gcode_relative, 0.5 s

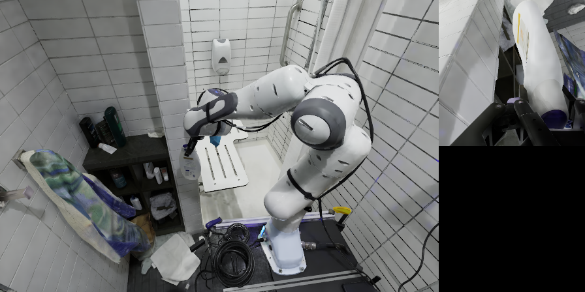R 351 366 239, 11 39 -92, -96 27 0, 39. Camera -394 308 906, 75 -9 -65, -12 -99 0

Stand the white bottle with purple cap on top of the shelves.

G91 G1 X-15.2 Y50.0 Z22.8 A-0.2 B-0.1 C-3.9 S0.0
